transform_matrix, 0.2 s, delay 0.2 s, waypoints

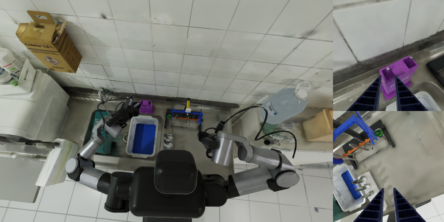R 246 -198 423, 36 1 -93, -51 -84 -20, 19. L 510 203 298, 76 -44 -48, -50 -87 0, 25. Camera 53 12 1326, 37 0 -93, 2 -100 1
right matrix: 0.781 -0.510 0.362 0.246 -0.549 -0.836 0.005 -0.198 0.299 -0.203 -0.932 0.423; gripper: 0.019
left matrix: 0.419 -0.500 0.758 0.510 -0.242 -0.866 -0.437 0.203 0.875 0.000 -0.484 0.298; gripper: 0.025

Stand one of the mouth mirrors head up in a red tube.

right matrix: 0.785 -0.503 0.362 0.246 -0.542 -0.840 0.009 -0.198 0.300 -0.203 -0.932 0.422; gripper: 0.018
left matrix: 0.417 -0.500 0.759 0.518 -0.244 -0.866 -0.437 0.198 0.875 -0.003 -0.483 0.293; gripper: 0.024
